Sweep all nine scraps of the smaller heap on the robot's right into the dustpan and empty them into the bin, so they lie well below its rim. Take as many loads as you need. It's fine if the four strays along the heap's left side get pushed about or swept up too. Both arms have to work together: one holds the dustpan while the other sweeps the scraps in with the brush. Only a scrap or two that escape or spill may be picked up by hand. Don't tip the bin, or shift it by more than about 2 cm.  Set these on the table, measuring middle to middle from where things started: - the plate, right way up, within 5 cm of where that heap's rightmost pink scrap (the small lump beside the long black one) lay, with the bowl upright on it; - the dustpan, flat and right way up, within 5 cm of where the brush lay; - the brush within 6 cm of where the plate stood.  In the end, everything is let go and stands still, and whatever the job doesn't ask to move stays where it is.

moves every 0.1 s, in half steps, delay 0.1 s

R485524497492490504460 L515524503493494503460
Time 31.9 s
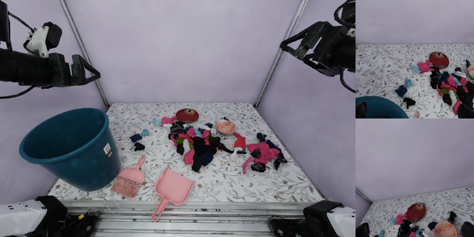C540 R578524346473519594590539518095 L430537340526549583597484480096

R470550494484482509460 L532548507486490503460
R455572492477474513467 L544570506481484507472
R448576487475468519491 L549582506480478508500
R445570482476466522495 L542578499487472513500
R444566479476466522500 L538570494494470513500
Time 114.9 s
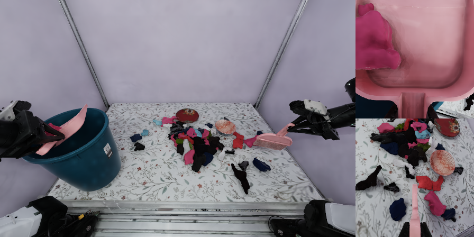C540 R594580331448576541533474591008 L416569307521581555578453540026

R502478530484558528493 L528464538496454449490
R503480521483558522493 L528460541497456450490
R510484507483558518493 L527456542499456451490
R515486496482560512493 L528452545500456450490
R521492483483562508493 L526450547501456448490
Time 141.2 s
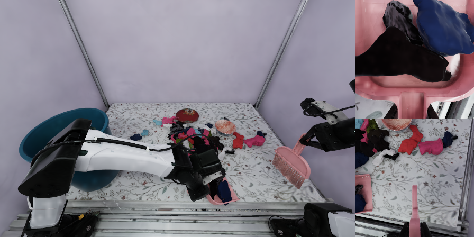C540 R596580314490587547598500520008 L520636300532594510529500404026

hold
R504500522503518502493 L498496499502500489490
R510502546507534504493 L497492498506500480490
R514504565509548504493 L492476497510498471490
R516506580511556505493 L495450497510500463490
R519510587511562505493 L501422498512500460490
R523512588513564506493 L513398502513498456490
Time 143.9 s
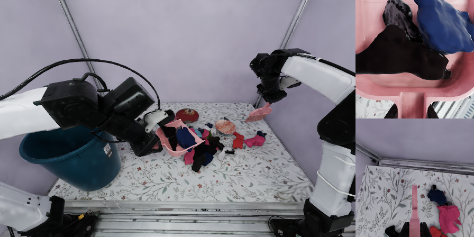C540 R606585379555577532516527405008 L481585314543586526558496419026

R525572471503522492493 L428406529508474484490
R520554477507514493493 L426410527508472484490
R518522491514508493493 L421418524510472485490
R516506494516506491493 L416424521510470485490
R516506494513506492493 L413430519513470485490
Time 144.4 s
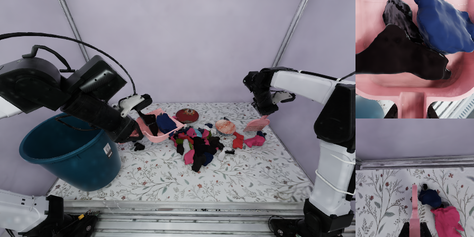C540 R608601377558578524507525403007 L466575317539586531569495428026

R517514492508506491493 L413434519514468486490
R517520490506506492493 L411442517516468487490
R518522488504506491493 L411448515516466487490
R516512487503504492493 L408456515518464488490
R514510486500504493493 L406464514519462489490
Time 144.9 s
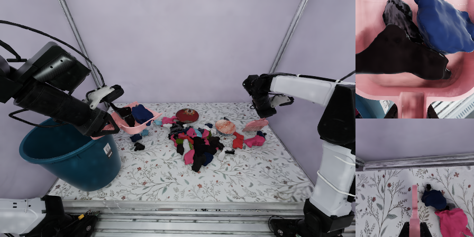C540 R608605378559576527506529405008 L449569318536585539580494441026

R509504482481504492493 L407476510519460489490
R506498477462504492493 L405482509518458491490
R505496472446504490493 L406484507519454489490
R502506461435504490493 L407482505522452488490
R504520423436502491493 L415484501522448486490
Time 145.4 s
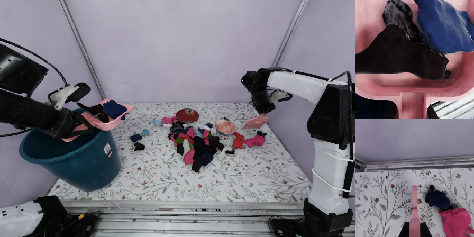C540 R608601381560577522506524403008 L430567316528582550592493460026

R504520397445502492493 L420482497520444485490
R506514384457502493493 L439482498513444477490
R503506384467502495493 L452484499507444471490
R500504389475500495493 L470486502502446465490
R496498394481498497493 L484488502498448463490
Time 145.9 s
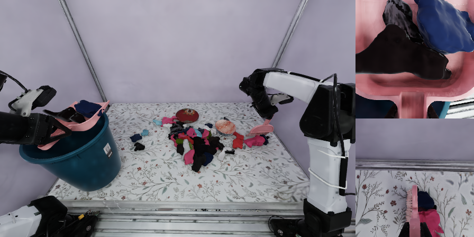C540 R609604371562578505505503400008 L417567311519578560598485488026

R496496398485498497493 L498488503495450458490
R495496403488498499493 L505486503494452455490
R496500408489498498493 L511484505494452452490
R496502408491498499493 L514482507495454451490
R497504411491496499493 L517478511496454449490
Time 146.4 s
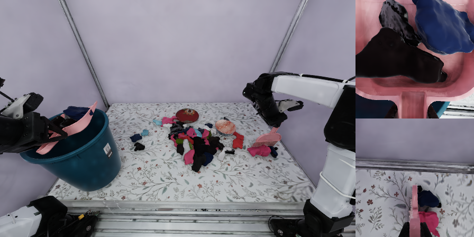C540 R609603356562578503506499400008 L416568309519581556593467517026

R498502410492496497493 L520474513496454449490
R498502410492496497493 L522470517496454449490
R498502410492496497493 L524468521495454451490
R500504411492498497493 L524462526496454449490
R501504412492498497493 L524456528497454450490
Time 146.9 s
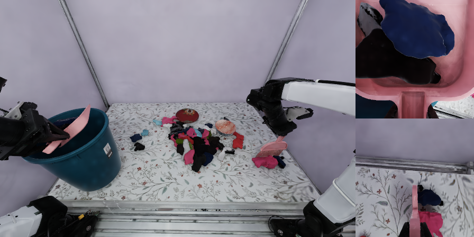C540 R608603342562578504509499400008 L419569308524582552575450543026

R503504413492498497493 L524450533499452448490
R503504410493498496493 L524446536500454450490
R506480412505498496493 L523442542503452449490
R508456416516500498493 L520442545503452449490
R514434418524502500493 L521436548506452448490
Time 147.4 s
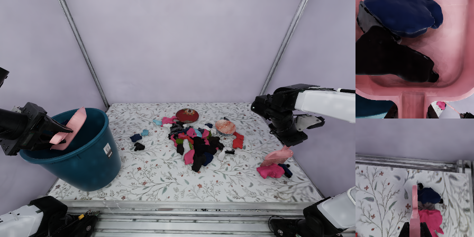C540 R607601331561579509511503401008 L421566310530581550548442566026

R517428417527502496493 L522432553508452448490
R522432416523500494493 L521430555510454449490
R526436419521496490493 L521430558510452449490
R536450440511482483493 L515438549514464461490
R541460460503468478493 L512446539517476471490
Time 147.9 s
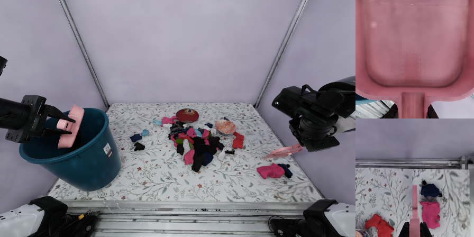C540 R607587320554579530511529405008 L423562314534577553514440578026

R543478483493456471493 L509452530521486480490
R540492498483448467493 L507456526520492485490
R537500510482444466493 L507458526521494487490
R531500518481440468493 L507458526521496490490
R524502521481436471493 L506460523520496492490
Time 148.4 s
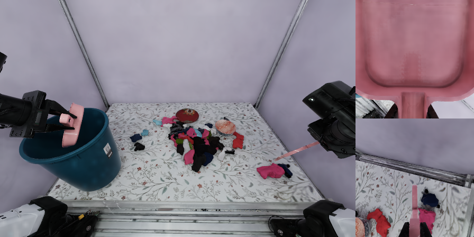C540 R613581316551573545535530411007 L424560316536575556504439579026

R515504524479432474493 L504468519516498494490
R511506527478430476493 L502478516512498496490
R506508531478428478493 L501490510507500500490
R505510532480428479493 L499496504
R501510534482426481493
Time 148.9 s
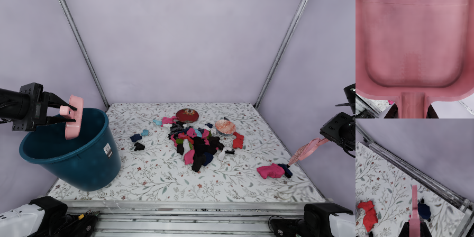C540 R619578318544571555563518425007 L425556319537569562501433575026

R497510534485426483493
R494508534486430486493
R490508532489436488493
R489506531491440489493
R492500530495442489493
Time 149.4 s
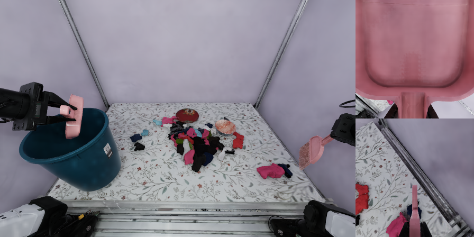C540 R623578320532573560584507447008 L425556319537569562501433574026

R493496532497446491493
R494492530500458493493
R489490527503468495493
R488492521504478498493
R490492515506486499493
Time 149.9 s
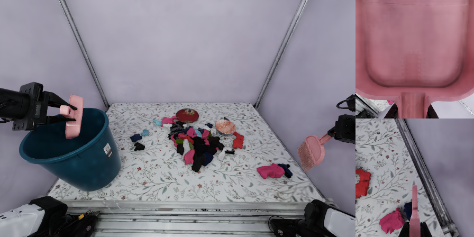C540 R623579322521576562594501465008 L425556319537569562501433574026

R493492514506490499493
R496492514506492499493
R497494512506494499493
R499494509
R500498507
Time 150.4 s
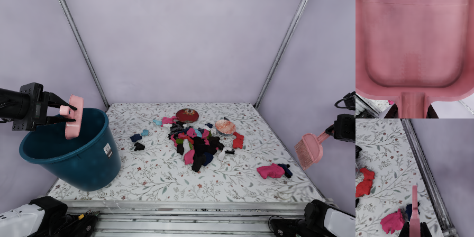C540 R622579323519574564595501470008 L425556319537569561502433574026

hold
hold
hold
R501504498
R499504497
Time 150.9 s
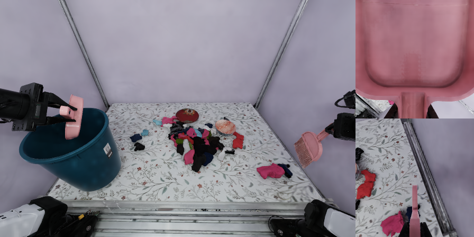C540 R622578324519573565596501471008 L425556319537570561502433575026

R499504497
hold
R501504498
R501504498
hold
L500500500506510509490
L500502500513522521490
L500502500519530529490
L502504501522536536490
L501504503525538538490
L502506501525540541490
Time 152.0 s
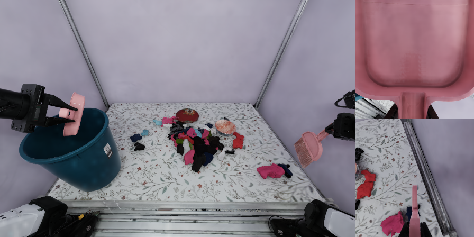C540 R622578324519573565596501471008 L425556319537570561519430569026

L501508503527542542490
L502510504527542542490
L504512508525542541490
L506512509525542541490
L508512510525542541490
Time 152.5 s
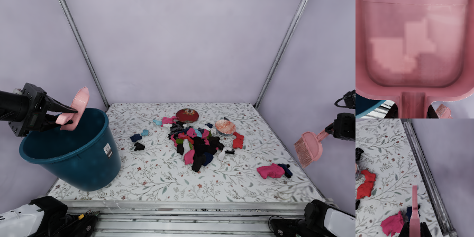C540 R622578324519573565596501471008 L425556318537570562550429550026

L509512511525544541490
L511512512525544541490
L511510512525544541490
L514512514525544541490
L517514514523544542490
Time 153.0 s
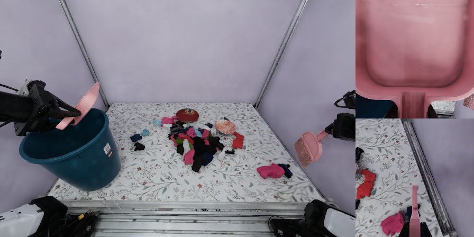C540 R622578324519574565596502471008 L427557318537570561575439525026

L520516516521544541490
L520516516521544541490
L523514516520546538490
L528518519519546539490
L535522519518548538490
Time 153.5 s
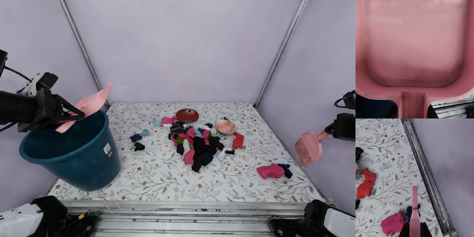C540 R622578324518574565596502471008 L430558318538571560589455496026

L541522518516548537490
L545522516515548534490
L548522515515548534490
L559524513512550532490
L564526512510550531490
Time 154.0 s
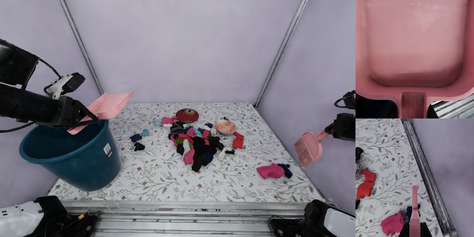C540 R622578324518574565596502471008 L438562319539576551591476466026

L575528510507550529490
L580524506507548526490
L586524505504544522490
L589526504502540518490
L587528500499536516490
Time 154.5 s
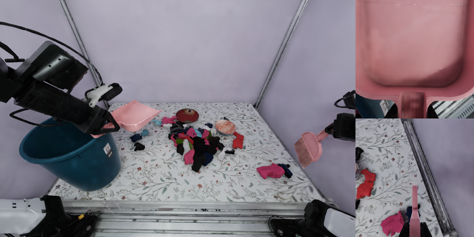C540 R622578324518574565596502471008 L452570319538585537579492439026

L588530499498532513490
L588530494499530512490
L589532493499528509490
L588532491500524507490
L589532493501522506490
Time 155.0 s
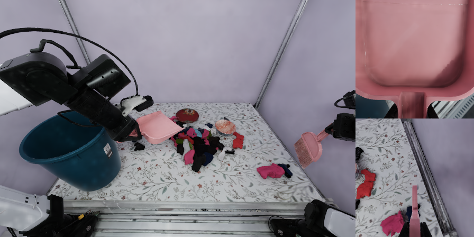C540 R622578324518574565596502471008 L468577317535590526565497424026

L588534491502520504490
L589534490502520504490
L589536490503518502490
L590536491503518502490
R503508495494488491493 L589538490503518499490
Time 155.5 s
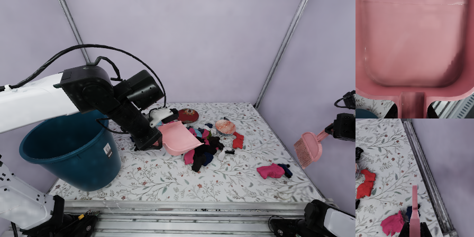C540 R622578324518574565596502471008 L483585315533593519554498416026

R507516493490476483493 L589538490503516499490
R509528489486466474493 L587538489504516498490
R506534492484458470493 L589538485504516498490
R488546497488460468493 L589540485502516497490
R477552502492464466493 L589540485502516497490
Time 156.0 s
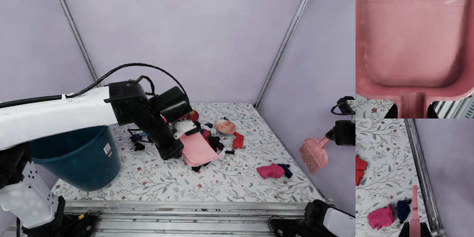C540 R625584322519577560598490482008 L499594312532594515544499410026

R471556504499476466493 L589542485503514495490
R472546510505486465493 L589542483502514494490
R488532514510496471493 L590542481503514492490
R504520515511504481493 L590542481503516492490
R519512515512510489493 L589544483501514491490
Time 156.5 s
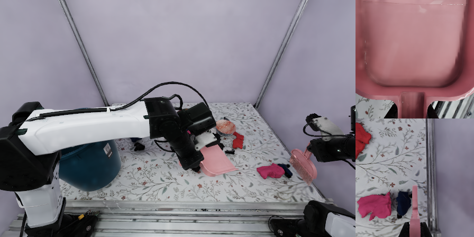C540 R617598321520579559597474502008 L514604310533593513536500407026

R516508516513510492493 L590544481501514491490
R512510515513506494493 L588546480501514491490
R508510513512506496493 L588548477502514489490
R506512513512504496493 L579556479499514494490
R506512513511502498493 L571564480498512499490
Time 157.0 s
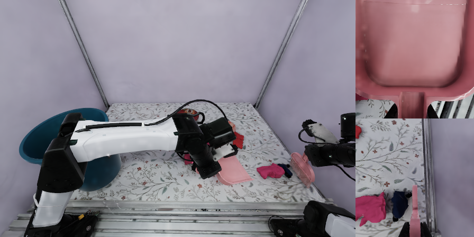C540 R619604321525577558596471498008 L529614308536592512528501404026

R504508512509502497493 L555570486496508507490
R502504508 L535570487495506511490
R501502506 L518562488494504513490
R499496504503498509493 L503552485494504513490
R498494503503496517493 L497542483493502510490
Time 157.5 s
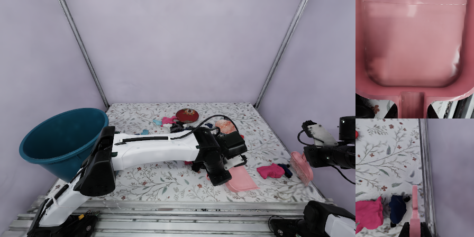C540 R619605322526574561595469496008 L538627308533594510525501403026

R498492503504494522493 L497536483494502508490
R492492504502492518493 L500526483496502507490
R481492504502486523493 L500526483494502506490
R473492504501482527493 L500526483495502504490
R473492504500482529493 L497524483495502504490
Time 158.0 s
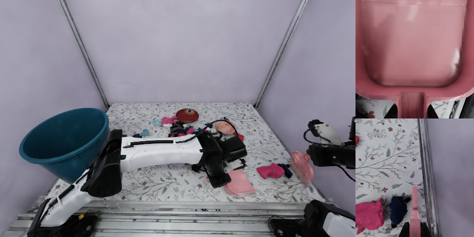C540 R621604322521575562597478494008 L538632308530595509524501403026

R477490502500484532493 L497526483
R474490502500482532493 L497532483
R474490499500482532493 L497536483
R473488501503484524493 L495534482495502504490
R471488500502484518493 L495528482495502504490
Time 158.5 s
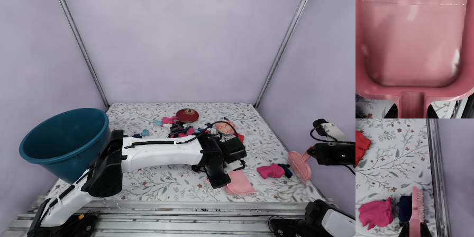C540 R622604322508578562600492497007 L538633308530595509524501403026

R471488500502486511493 L495526482495502504490
R476490500502490508493 L495524482495502504490
R478488500502492508493 L495524482495502504490
R481488499502492508493 L495522482495502504490
R483490500502494508493 L497514486
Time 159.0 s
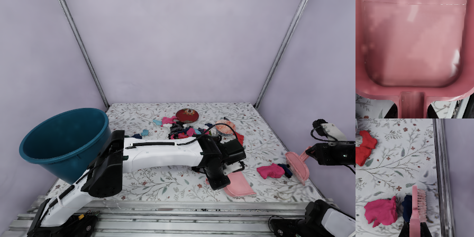C540 R620604322503578562600496501007 L538635307530595508524501403026

R487494501501496506493 L497508493
R494496501 L495508497
L494506498
L494506498
L493506500
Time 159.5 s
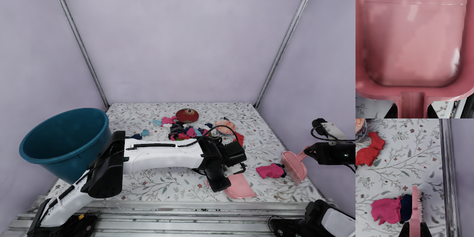C540 R618603322498578562600500503007 L539635306531595507523500403026

R503498502 L494506498
R503498502 L494506498
L494506498
L494506498
L494506498
L494506498
L494506498
R484498502501496506493 L494504498
R466498501501492510493 L496504499
R448498499501490510493 L497504501
R436498495501492510493 L497504501
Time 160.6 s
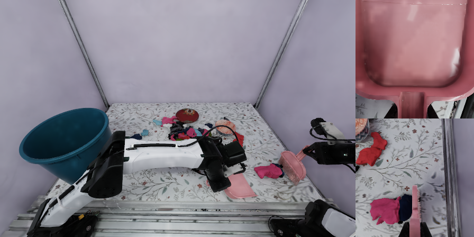C540 R616603322496578562600500506007 L539635306531595507523500403026

R433498491500494507493 L497504501
R440502489499498504493
R451510487 L497504501
R456518487494506501493 L497504501
R460522485494508501493
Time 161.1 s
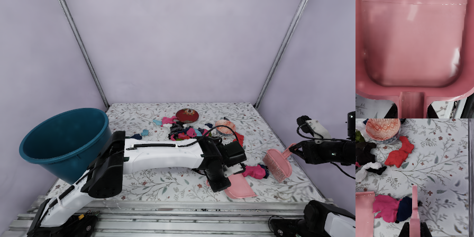C540 R602600322486576563598503518008 L539635306531595507523500403026

R461522486493508500493
R465520488496510499493
R465516491497512498493
R468516490497514498493
R470514492499514497493
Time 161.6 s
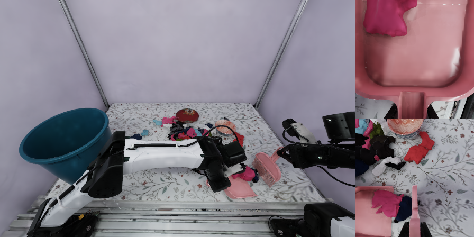C540 R589601319480578560597505525008 L539636306531595507523500403026

R471512493499516497493
R472512495502518497493
R471510497502518497493
R471506500505518496493
R472504503505520496493
